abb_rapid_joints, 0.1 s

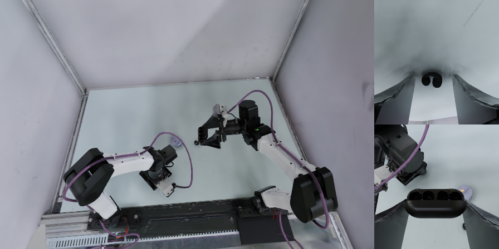R joints 16 69 46 -4 -66 -25, 247 -79 231, 9 98 -18, 100 -10 -1, 68. L joints -51 93 46 -45 -8 87, 193 160 13, 9 11 -99, -67 74 2, 49. Camera -186 2 956, 56 -3 -83, -7 -100 -2
T_ROB_R: MoveAbsJ [16.5,69.3,46.2,-4.3,-66.3,-24.5], vmax, fine, tool0;
T_ROB_R: g_MoveTo 68.0;
T_ROB_L: MoveAbsJ [-50.9,93.0,45.6,-44.9,-8.0,87.3], vmax, fine, tool0;
T_ROB_L: g_MoveTo 49.2;

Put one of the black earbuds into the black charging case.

T_ROB_R: g_MoveTo 26.9;
T_ROB_L: MoveAbsJ [-51.2,93.0,45.3,-44.2,-8.1,88.0], vmax, fine, tool0;
T_ROB_L: g_MoveTo 48.1;
